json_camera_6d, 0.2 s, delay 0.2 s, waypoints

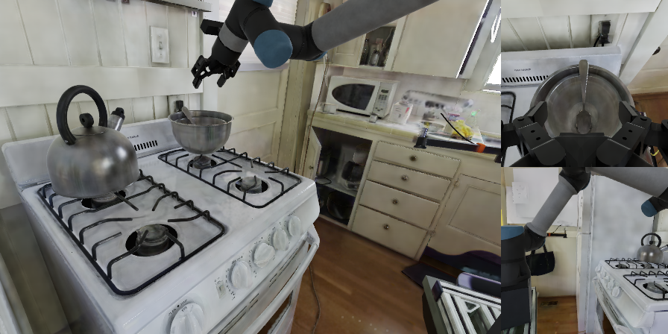R -131 -255 760, -52 49 70, 68 -26 68, 85. Camera 340, 6 -91 -41
{"arm": {"position": [-0.131, -0.255, 0.760], "rotation": [-0.516, -0.833, 0.199, 0.684, -0.261, 0.681], "gripper": 0.085}}

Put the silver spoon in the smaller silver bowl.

{"done": true}
